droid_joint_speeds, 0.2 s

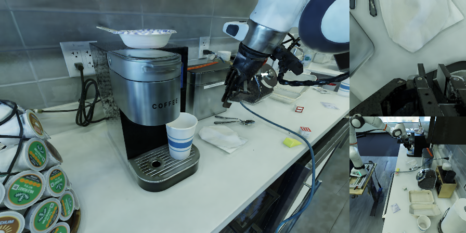R joints 29 12 -7 -113 -9 142 -27, 631 238 178, 32 2 -95, -78 58 -25, 22. Camera 334 633 387, 72 -50 -49, -56 -83 1

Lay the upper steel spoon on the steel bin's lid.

[-0.10, 0.17, -0.24, 0.04, -0.02, 0.07, 0.75, 0.76]
